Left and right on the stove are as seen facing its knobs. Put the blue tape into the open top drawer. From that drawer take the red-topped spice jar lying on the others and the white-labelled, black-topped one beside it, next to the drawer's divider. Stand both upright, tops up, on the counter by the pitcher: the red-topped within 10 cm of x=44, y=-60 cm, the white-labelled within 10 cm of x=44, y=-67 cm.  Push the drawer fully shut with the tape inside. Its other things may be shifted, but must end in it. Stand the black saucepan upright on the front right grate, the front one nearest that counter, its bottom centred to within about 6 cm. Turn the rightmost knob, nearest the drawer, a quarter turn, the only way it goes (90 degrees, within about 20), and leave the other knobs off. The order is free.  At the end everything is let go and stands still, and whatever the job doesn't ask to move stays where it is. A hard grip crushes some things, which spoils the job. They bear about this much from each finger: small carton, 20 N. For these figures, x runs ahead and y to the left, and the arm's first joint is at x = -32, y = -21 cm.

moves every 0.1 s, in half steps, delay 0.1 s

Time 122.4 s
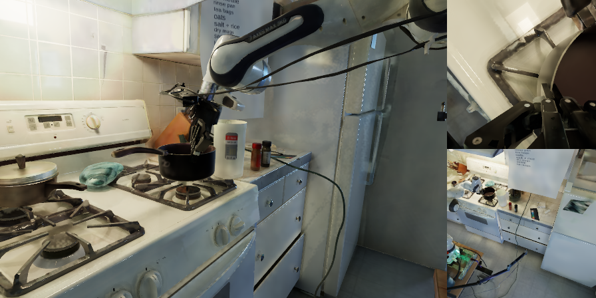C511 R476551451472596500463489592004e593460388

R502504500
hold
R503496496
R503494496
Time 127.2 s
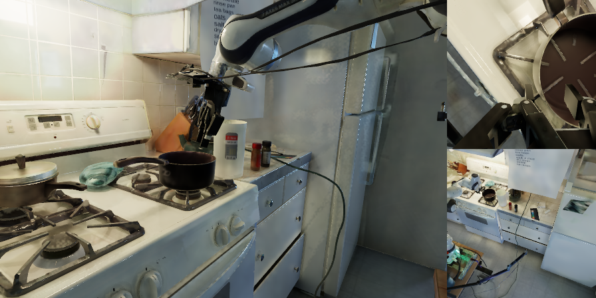C511 R483538452473596500463490593041e598455385

hold
hold
hold
hold
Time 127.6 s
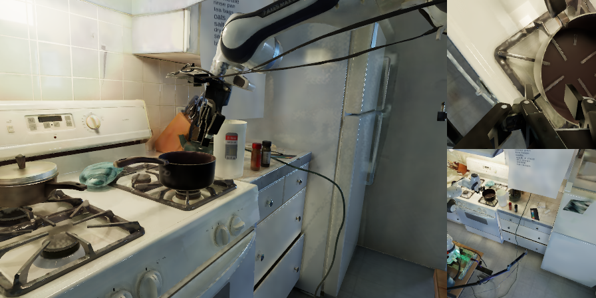C511 R483538451473596500463490592041e599454384

hold
hold
hold
hold
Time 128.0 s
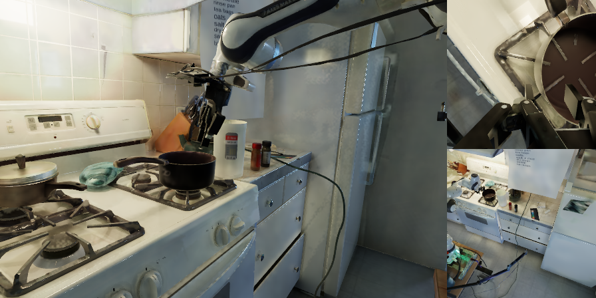C511 R483538451473596500463490592041e599454384

hold
hold
hold
hold
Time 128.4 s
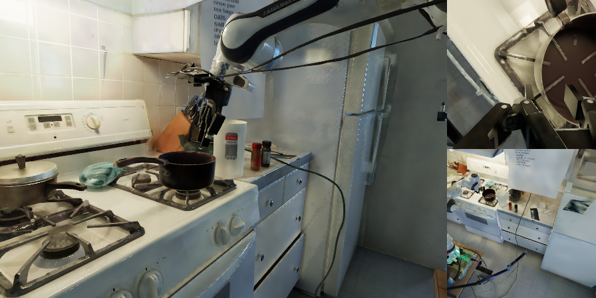C511 R483538451473596500463490592041e599454384

hold
hold
hold
hold
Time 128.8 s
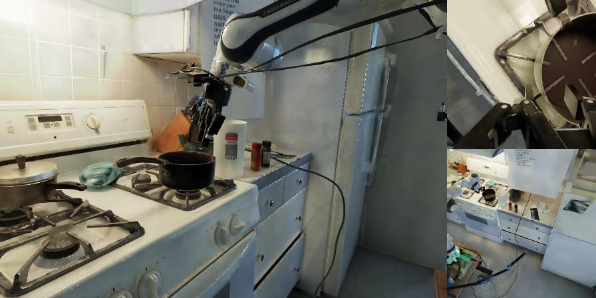C511 R483538451473596500463490592041e599454384

done
